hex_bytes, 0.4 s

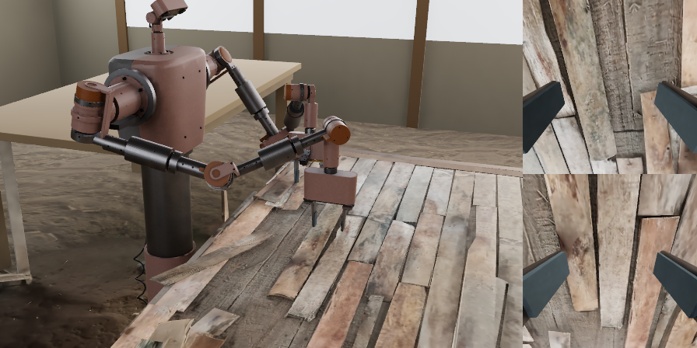R 191 734 1595, 0 100 1, 94 0 -34, 75. L 156 721 1910, -2 98 -17, -87 7 49, 78. Camera 864, 0 34 94, 100 0 0

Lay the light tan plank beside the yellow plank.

8008008008008008000F7E419CABD96FA9A5A18000
